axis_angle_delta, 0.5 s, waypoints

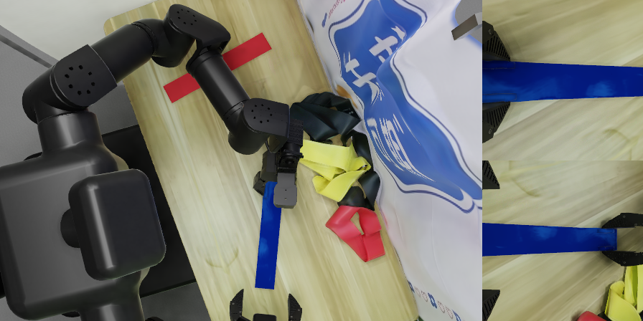R 254 -268 64, 20 54 -82, 94 -35 0, 108. L 339 -42 14, -14 -37 -92, -94 35 0, 48. Camera 273 5 1314, 0 4 -100, 96 -26 -1

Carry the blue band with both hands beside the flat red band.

right position: 0.9 2.5 -5.1; rotation: 0.91 -0.42 0.01 3.1; gripper: 6.5
left position: 0.0 0.0 0.0; gripper: 0.4
